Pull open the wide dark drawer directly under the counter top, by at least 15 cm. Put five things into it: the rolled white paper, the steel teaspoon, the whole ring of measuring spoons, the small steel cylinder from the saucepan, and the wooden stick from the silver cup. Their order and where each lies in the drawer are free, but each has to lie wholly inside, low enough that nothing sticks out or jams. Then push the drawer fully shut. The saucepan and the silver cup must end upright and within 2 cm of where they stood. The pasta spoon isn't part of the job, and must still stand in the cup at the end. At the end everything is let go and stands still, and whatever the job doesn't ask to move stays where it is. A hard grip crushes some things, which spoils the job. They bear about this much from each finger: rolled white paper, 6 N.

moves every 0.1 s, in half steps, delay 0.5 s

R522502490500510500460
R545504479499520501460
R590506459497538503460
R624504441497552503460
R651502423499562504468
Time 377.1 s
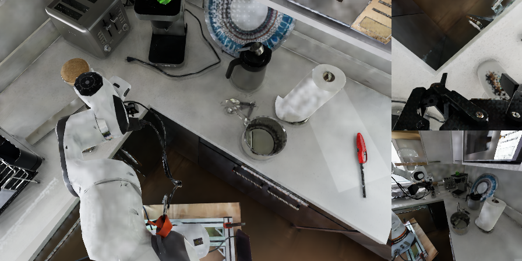C570 R428718344493599516403497475086e476622225

R663502406498570506478
R668502398498574506488
R668504395498574506500
R665506395499574507500
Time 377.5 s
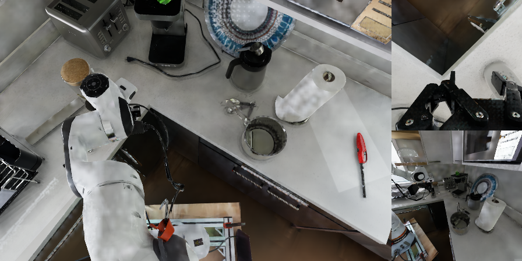C570 R437720341495599515401497489054e477623221

R662506398499574507500
R662508401498576506500
R664508402497576503500
R665508403497574503500
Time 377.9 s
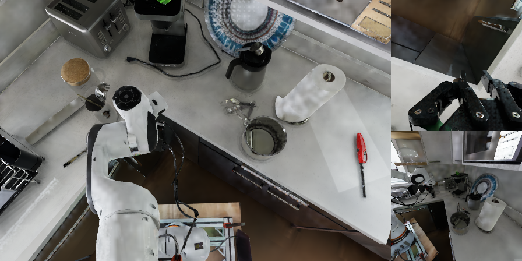C570 R466722329499599513404495529031e476627205

R666508406496574502500
R664508408495574503500
R663510409495574503500
R663510409495574503500
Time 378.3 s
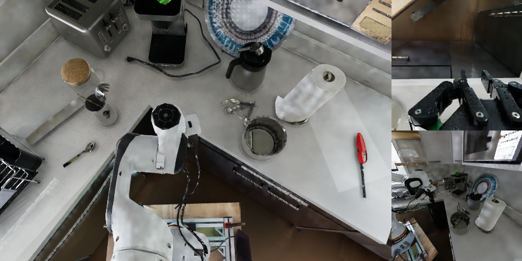C570 R491724316500599512422493562031e471631194

R662512411493574505500
R663514412492574503500
R668512419490574505500
R673514426490576505500
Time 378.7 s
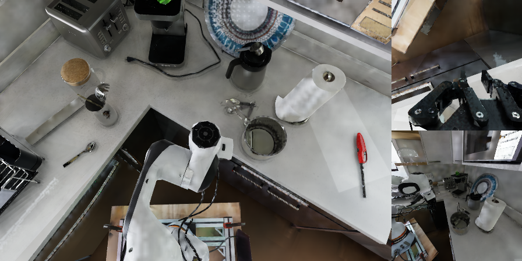C570 R513725305502599510447492584031e464634192

R677516430490576505500
R681528431490576505500
R681540431489578506500
R679558431489578506500
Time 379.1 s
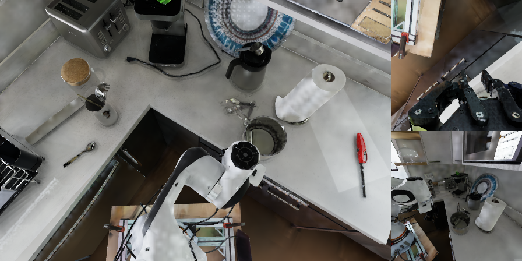C570 R540728289502600508486493599031e460631200

R676570434489578506500
R653574448514552502500
R631574461538526496500
R603566471552508490500
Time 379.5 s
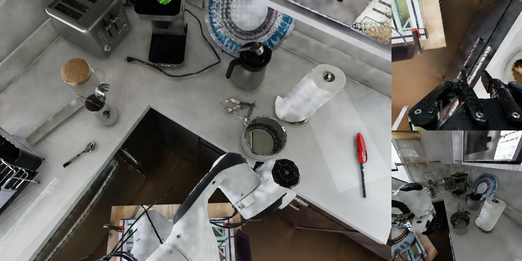C570 R561730280502600506520494598031e467626212

R585554471553498485500
R567546479549494484500
R554544487544492486500
R552546490540492485500
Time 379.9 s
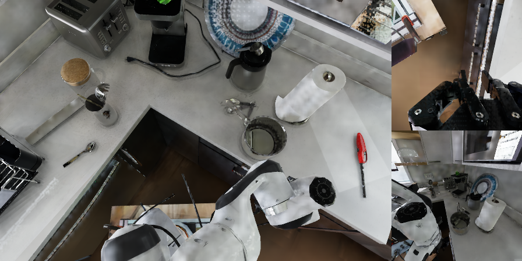C570 R583741271502599511548490587031e481623224

R557546489539492483500
R564552488543490485500
R570558484547488483500
R575566481548488481500
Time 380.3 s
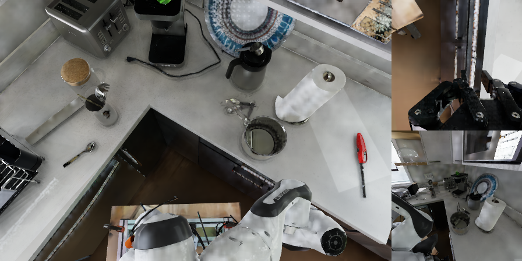C570 R593749266507592538547463580031e492623228

R578572475547490480500
R569572476541490483500
R563568481535490485500
R552556490526492488500
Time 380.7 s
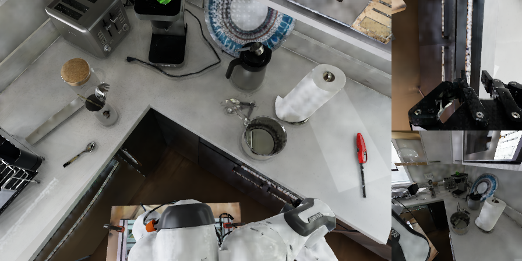C570 R598756266512579560542441569031e503626236

R545544497522494490500
R534524504514496493500
R527510505510498495500
R522498506505498497500
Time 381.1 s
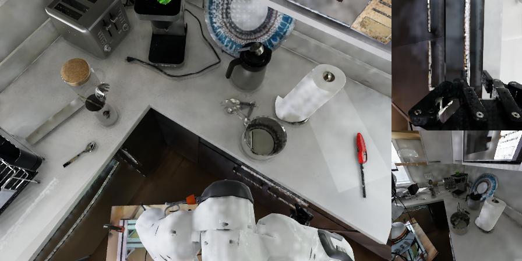C570 R605764262515561577534423554031e521635245

R519492506504500496500
R517492505504500496500
R513494503
R511494502
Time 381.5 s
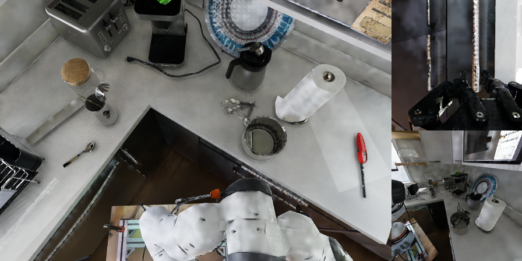C570 R608771261514555582531419549031e531643248

R507498501
hold
hold
hold
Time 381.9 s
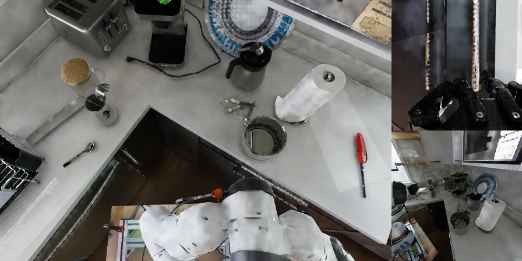C570 R609770261514554583530418549031e532644248

hold
hold
hold
hold
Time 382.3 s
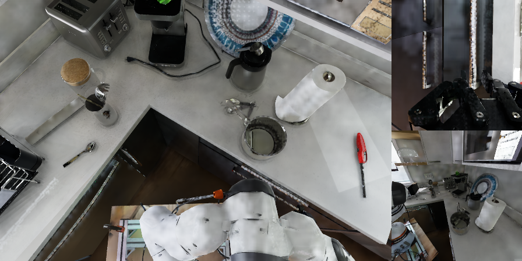C570 R610770261515553583529417548031e533644247

R503506518
R507512538
R509520553
R509526559
R509530548
R509530538494500500500
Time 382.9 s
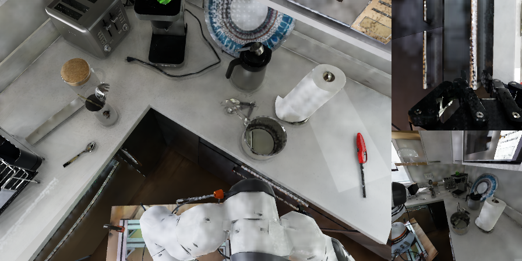C570 R611770262515553583529417548031e533644248

R507524519494502500500
R506518505494502500500
R504512498494502500500
R504508496493502499500
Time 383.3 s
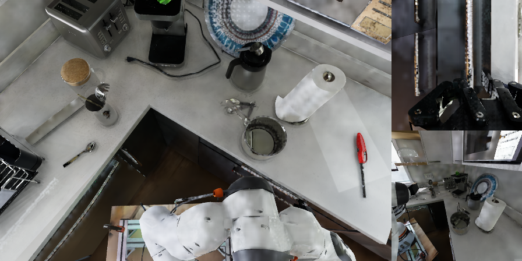C570 R612772271514551585529416546031e534646250

R504506496493502499468
R503506497494502500468
R501504499494502500472
R500500500497500500482
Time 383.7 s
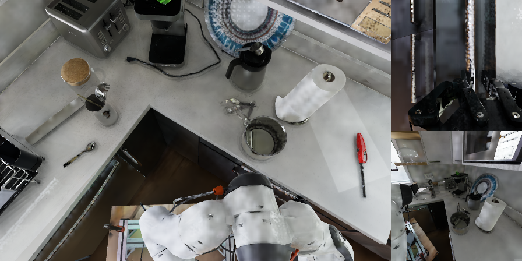C570 R612774273514551585529416546031e535647251

R500496503497500500484
R500496503497500500484
R499496501497500500484
R499496501
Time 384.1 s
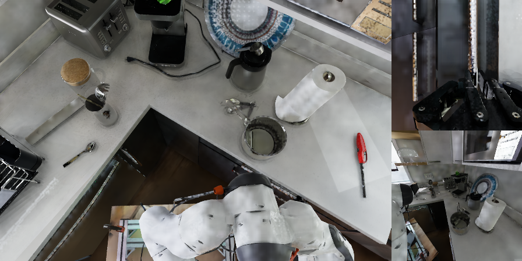C570 R612775273515552584529417547016e535647252

R500496503
R499496501
R499496501
R499496501
R499496501
R499496501
R499496501
R500496503
R500496503
R499496501
R499496501
R500496503
R499496501
R499496501
R499496501
R499496501
R487496481
R475496459
R454498428
R435498395
R420498368
R407498351
R406498347
R409498350
R416498362
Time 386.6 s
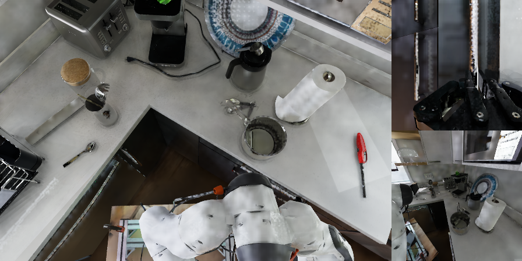C570 R611775270515552584529417547016e535646250

R423498373
R435496395
R448496414
R459496435
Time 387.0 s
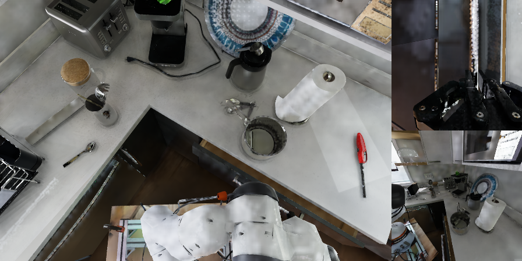C570 R600775252514552584529417547016e535645244

R468496448
R473496455
R473496455
R476496460
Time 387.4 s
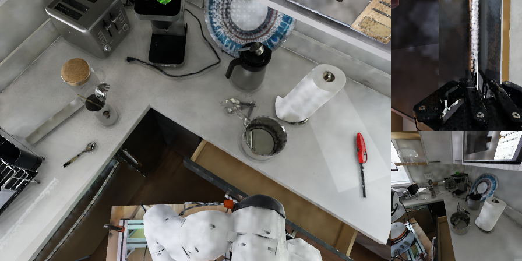C570 R591775237515553584529417547016e535644238

R478496465
R480496469
R483496471
R486496477
